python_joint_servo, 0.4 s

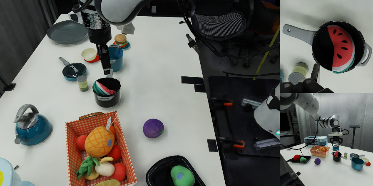R joints -8 23 4 -99 -2 122 -24, 656 -47 197, -1 1 -100, -37 93 1, 85. Camera 481 507 668, 6 -68 -74, -100 -9 0
arm.servo_j([-0.141, 0.401, 0.075, -1.722, -0.033, 2.127, -0.422])
arm.gripper.move(0.085)

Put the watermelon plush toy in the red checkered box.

arm.servo_j([-0.130, 0.534, 0.090, -1.679, -0.060, 2.219, -0.492])
arm.gripper.move(0.068)
